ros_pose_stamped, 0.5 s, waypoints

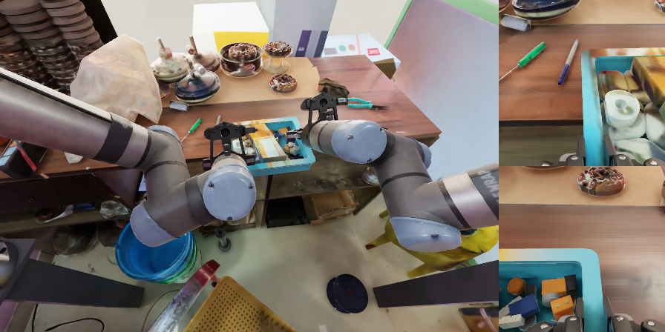R 396 -108 433, 75 10 -66, 14 -99 1, 19. L 293 114 436, 75 10 -66, 13 -99 0, 19. Camera -76 57 895, 59 0 -81, 0 -100 0
right_pose: {position: {x: 0.3959, y: -0.1077, z: 0.4332}, orientation: {x: -0.908, y: -0.067, z: -0.413, w: 0.025}}
right_gripper: {position: 0.0192}
left_pose: {position: {x: 0.2931, y: 0.1143, z: 0.4361}, orientation: {x: -0.908, y: -0.060, z: -0.413, w: 0.030}}
left_gripper: {position: 0.0193}

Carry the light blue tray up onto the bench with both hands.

right_pose: {position: {x: 0.5125, y: -0.1242, z: 0.4268}, orientation: {x: -0.908, y: -0.066, z: -0.413, w: 0.027}}
right_gripper: {position: 0.0000}
left_pose: {position: {x: 0.4112, y: 0.0971, z: 0.4281}, orientation: {x: -0.907, y: -0.062, z: -0.414, w: 0.029}}
left_gripper: {position: 0.0000}
